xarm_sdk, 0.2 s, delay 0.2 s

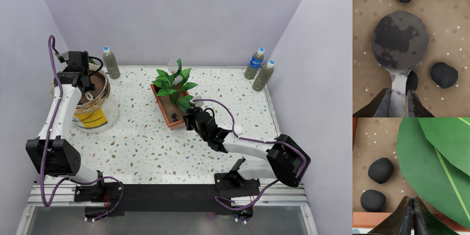R 286 -93 121, 86 38 -34, 35 -93 -13, 0. L 383 348 243, 61 43 -67, 55 -83 -4, 11. Camera -204 10 951, 50 -6 -86, -8 -100 2
right.set_servo_cartesian([285.5, -93.0, 120.8, -158.4, -68.7, 0.5])
right.set_gripper_position(0)
left.set_servo_cartesian([382.6, 348.2, 242.6, -176.9, -48.2, 31.1])
left.set_gripper_position(113)

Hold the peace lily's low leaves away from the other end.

right.set_servo_cartesian([284.7, -94.0, 116.9, -160.5, -67.9, 2.1])
left.set_servo_cartesian([390.8, 352.1, 244.2, -176.2, -48.1, 31.0])
left.set_gripper_position(1)
